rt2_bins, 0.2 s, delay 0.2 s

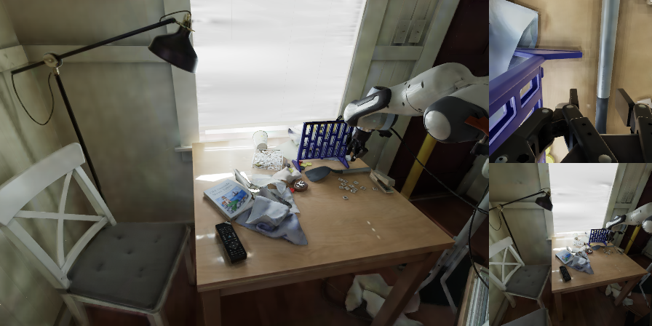R 615 -484 94, 15 -9 -98, -81 56 -18, 44. Camera 283 604 671, 58 -62 -53, -71 -70 3

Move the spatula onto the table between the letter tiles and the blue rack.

0 127 129 132 127 128 128 128
